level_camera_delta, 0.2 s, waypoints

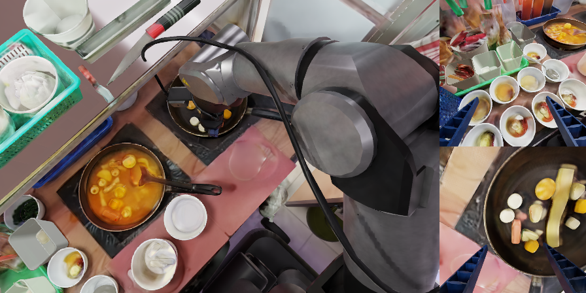R -12 648 240, -3 100 2, 10 -1 99, 84. L -388 543 -407, -29 59 76, 93 0 36, 101. Camera 721, 0 97 24, 100 0 0

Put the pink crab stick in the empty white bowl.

R494519504500505500487
